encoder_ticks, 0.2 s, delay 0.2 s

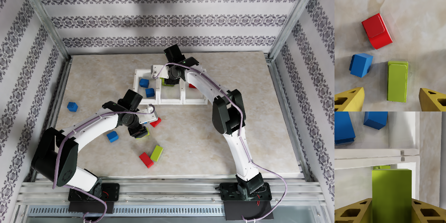R joints 30 136 125 -43 0 -62, 513 5 117, 49 30 -82, 86 -4 50, 31. L joints -28 86 54 -37 8 37, 266 122 81, 23 -28 -93, -92 -38 -11, 54. Camera -163 -1 960, 49 1 -87, 0 -100 -1
2390,3600,3465,1558,2043,1346,31,1729,3028,2659,1622,2140,2466,54

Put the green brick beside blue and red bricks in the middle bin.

2386,3608,3464,1560,2043,1346,0,1761,3024,2616,1676,2183,2490,62
